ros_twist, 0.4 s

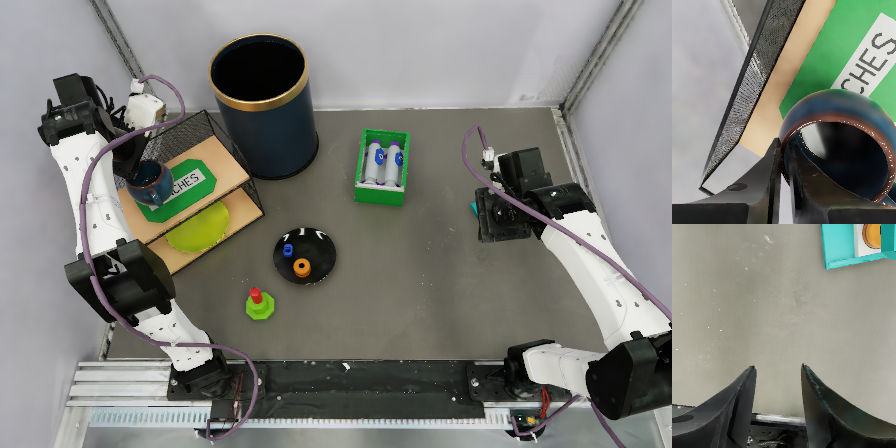R 259 -251 173, 45 7 -89, 13 -99 -1, 37. L 365 460 260, 51 2 -86, -39 -88 -26, 7. Camera -157 31 965, 48 3 -87, 1 -100 -3

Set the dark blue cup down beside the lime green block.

right_twist: {linear: {x: -0.006, y: -0.009, z: 0.006}, angular: {x: 0.00, y: 0.00, z: -0.01}}
right_gripper: {position: 0.037}
left_twist: {linear: {x: -0.078, y: -0.087, z: 0.022}, angular: {x: 0.04, y: 0.00, z: -0.10}}
left_gripper: {position: 0.000}
